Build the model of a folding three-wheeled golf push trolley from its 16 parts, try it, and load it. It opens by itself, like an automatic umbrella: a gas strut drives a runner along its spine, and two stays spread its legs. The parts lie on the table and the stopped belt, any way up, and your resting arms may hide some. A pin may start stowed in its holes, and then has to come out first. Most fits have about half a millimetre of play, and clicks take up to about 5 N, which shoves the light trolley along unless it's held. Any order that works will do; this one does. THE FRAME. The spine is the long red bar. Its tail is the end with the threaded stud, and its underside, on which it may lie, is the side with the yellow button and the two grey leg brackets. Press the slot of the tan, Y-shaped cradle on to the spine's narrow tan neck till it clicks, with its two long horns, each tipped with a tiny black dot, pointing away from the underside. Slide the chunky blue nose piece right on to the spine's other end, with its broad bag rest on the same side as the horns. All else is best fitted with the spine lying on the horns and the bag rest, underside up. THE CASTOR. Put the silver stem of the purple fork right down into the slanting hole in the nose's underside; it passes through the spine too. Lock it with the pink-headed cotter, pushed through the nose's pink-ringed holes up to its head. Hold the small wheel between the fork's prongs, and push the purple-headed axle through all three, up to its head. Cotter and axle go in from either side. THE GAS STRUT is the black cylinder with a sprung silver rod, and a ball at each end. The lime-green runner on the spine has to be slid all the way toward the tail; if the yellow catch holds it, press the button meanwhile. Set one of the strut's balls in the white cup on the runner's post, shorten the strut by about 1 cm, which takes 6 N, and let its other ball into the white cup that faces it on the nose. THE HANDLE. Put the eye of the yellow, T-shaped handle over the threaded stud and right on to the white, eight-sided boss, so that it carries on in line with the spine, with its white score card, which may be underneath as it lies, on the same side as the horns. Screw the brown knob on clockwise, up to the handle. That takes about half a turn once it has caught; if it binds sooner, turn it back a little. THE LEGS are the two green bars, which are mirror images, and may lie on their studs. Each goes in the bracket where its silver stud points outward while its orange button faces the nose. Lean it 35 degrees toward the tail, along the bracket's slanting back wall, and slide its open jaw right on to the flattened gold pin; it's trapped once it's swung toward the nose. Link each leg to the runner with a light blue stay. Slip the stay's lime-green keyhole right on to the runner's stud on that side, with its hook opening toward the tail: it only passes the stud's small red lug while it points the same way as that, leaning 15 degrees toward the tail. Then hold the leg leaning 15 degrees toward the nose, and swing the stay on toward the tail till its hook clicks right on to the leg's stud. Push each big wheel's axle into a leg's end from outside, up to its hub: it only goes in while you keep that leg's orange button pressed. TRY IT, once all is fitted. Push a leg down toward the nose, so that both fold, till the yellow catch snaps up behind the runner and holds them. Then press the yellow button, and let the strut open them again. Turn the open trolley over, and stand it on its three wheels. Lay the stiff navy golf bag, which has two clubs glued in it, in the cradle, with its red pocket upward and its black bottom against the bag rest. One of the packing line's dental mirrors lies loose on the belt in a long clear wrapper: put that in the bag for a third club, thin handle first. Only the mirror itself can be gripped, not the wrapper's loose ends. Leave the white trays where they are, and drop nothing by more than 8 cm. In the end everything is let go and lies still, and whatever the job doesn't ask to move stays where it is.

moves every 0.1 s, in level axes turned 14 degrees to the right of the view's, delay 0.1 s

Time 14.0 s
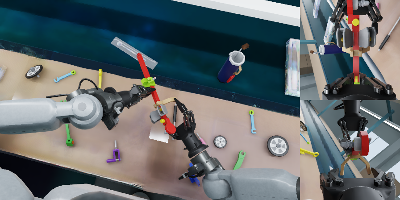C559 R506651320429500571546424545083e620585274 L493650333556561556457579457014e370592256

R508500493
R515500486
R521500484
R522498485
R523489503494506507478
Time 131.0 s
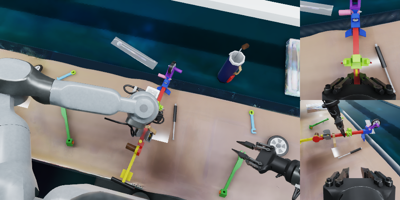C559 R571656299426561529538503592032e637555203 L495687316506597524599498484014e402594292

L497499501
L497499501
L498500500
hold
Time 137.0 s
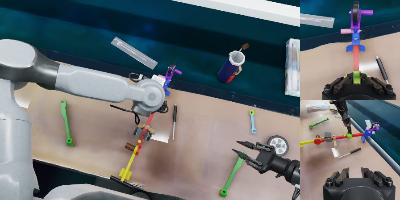C559 R571656299426561529538503592032e637555203 L495684326504597525598501482016e407579299

L499501499500500500493
R499492498503496498500 L499502499
R498483496505493497500
R482485496509486493500
R468493494512480490500
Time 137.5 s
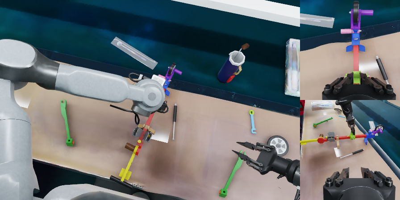C559 R570653297427563526531497595032e637555202 L495684326504597525598501482016e407579299

R452498493513477490490
R445503494514477490490
R439507493514476490489
R437508492513476490494
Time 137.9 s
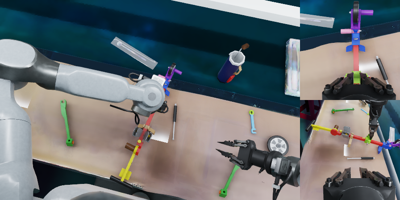C559 R553654295432572516498476597023e638559208 L495684326504597525598501482016e407579299

R435508491513476490492
R433508491513475491494
R432508490513475491492 Le501496501
R432509490513475491495 Le501495501
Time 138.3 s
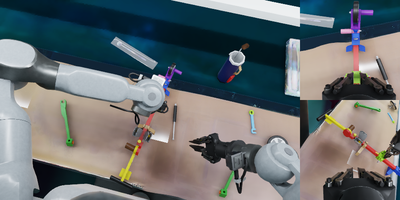C559 R531660292442581509462463585014e639570227 L495684326504597525598501482016e407579299

R431509488513474491495
R432510487513474491500
R435511487512474491500e454528589 L499501498
R438513487512474490500e443520587 L499501498
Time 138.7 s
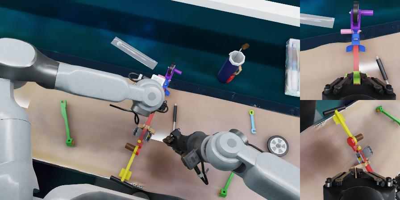C559 R507665290453588508431458559005e630585257 L495684326504597525598500482016e407578299

R452517492512478491500
R461520491509481493500
R478522493505488495500
R487519496503493497500
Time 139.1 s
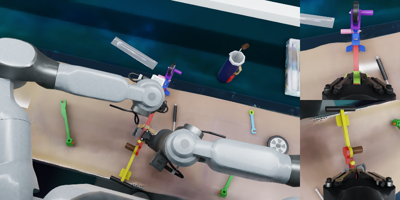C559 R491672287462592510413461531005e612591281 L495684326504597525598500482016e407578299

R496512497501497499500
R498505497
hold
hold
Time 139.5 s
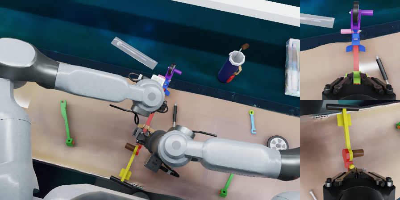C559 R489676286463592510411462526005e608593284 L495684326504597525598500482016e407578299

hold
R500506500
R500510500
R500511499
R499510499499500499500
R499508499
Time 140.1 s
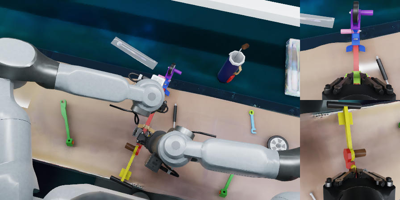C559 R489679287463592510411462526005e607594284 L495684326504597525598500482016e407578299

R499506499
R500506499
R500507499
R500506498 L498501492
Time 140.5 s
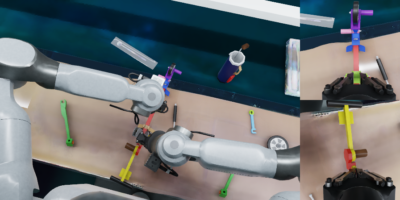C559 R489681287463592510411462526004e607595284 L495684326504597525598500482016e407578299

R502505498 L497501484
R502505498 L496501479
R502504499 L496501478
R502504499 L497502485
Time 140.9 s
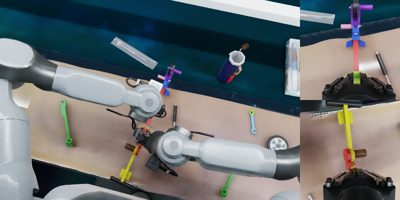C559 R488681287463592510411461526003e606595284 L494684321504597526598501483016e406578298

R502504499 L497502487
R503504499 L497501487
R503504499 L497502486
R503504499 L498502490
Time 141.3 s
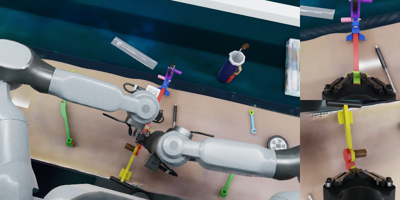C559 R488681287463592510411461526003e606595284 L493684316504597526598501482016e405578298

R503504499 L498501492
R503504499 L498501492e500494501
R503504499 L498501492e501493502
R503504499 L498501492
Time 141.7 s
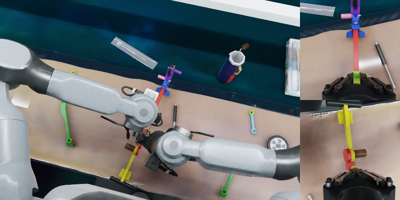C559 R488681287463592510411461526003e606595284 L493684314504597526598500482016e405578298

R503504499 L498501492
R503504499 L498501492
R503504499 L499501495
R503504499 L499501497
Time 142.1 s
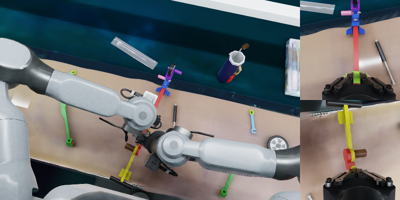C559 R488681287463592510411461526003e606595284 L493684312504597525598501482016e405577298

R503504499 L499501498
R503504499 L499501498
R503504499 L499501498
R503504499 L499501499
R503504499 L499501499
R503504499 L499501498
R503504499 L499501498
R503504499
R503504499
R503504499
R503504499
R503504499
R503504499 L499501499499500500514
R503504499 L499501499499500500508
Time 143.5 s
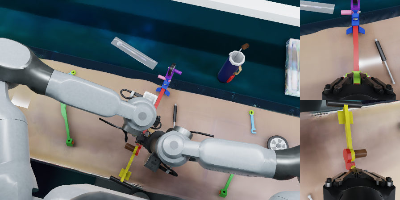C559 R488681287463592510411461526003e606595284 L493684311504597525598501482016e405577298

R502504499 L500500501500499500505
R502503499
R502503499
R502503500
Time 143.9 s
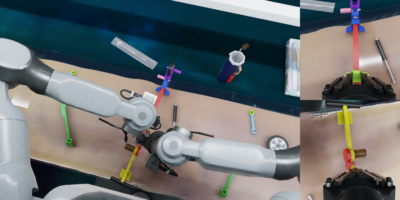C559 R488682286463592509411462526003e606595284 L492684311504597525598501482019e404577298

R502503500 L500490498
R502503500 L499480495
R502502500 L499472495501501498500
L500469495501502497500
